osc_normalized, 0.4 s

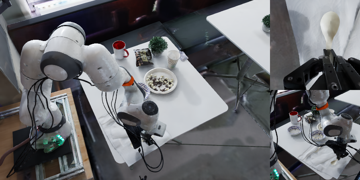R 424 -215 32, -1 1 -100, -7 100 1, 10. Camera 219 -604 1115, 21 54 -82, 93 -36 0

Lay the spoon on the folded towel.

[0.002, -0.001, 0.004, 0.000, 0.000, 0.000, 1.00]
